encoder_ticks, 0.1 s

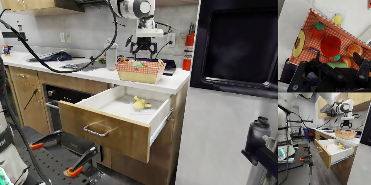R joints 6 29 -8 -88 10 123 -46, 722 20 120, 11 9 -99, -66 75 0, 88. Camera -51 -435 244, 80 50 -34, 53 -85 2
2121,2374,1959,1048,2167,3448,1523,88

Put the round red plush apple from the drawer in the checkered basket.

2126,2344,1950,1100,2140,3366,1546,88
